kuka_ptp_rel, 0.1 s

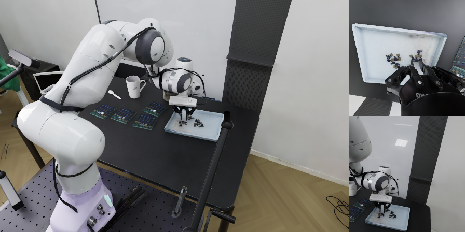R joints -9 52 1 -96 -3 147 -17, 652 -92 42, -1 -2 -100, -19 98 -2, 26. Camera -285 -437 862, 71 31 -63, 39 -92 -1

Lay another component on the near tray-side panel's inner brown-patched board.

PTP_REL {A1 -0.03, A2 -0.03, A3 0.03, A4 -0.02, A5 0.04, A6 0.00, A7 0.15}
GRIP(26.8)
